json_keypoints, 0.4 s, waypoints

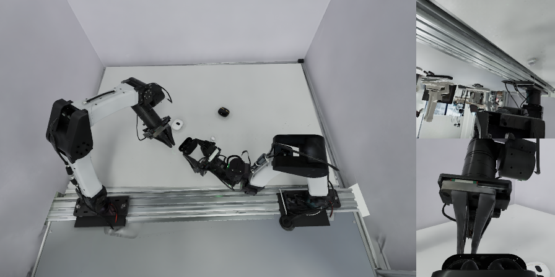R 156 45 178, 61 79 11, 79 -61 -2, 68. L 191 128 160, -54 -53 -65, 77 -63 -12, 11. Camera -197 -12 876, 49 0 -87, -3 -100 -2
{"right": {"points": [83.2, -49.4, 165.2, 120.9, 72.0, 179.1, 190.9, 18.3, 177.7]}, "left": {"points": [256.0, 191.5, 237.9, 203.4, 117.7, 157.7, 179.3, 137.5, 161.4]}}

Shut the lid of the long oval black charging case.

{"right": {"points": [83.2, -49.4, 164.9, 125.2, 68.6, 178.7, 186.6, 21.6, 177.7]}, "left": {"points": [267.7, 196.4, 221.9, 207.8, 106.0, 169.5, 191.8, 118.6, 170.1]}}
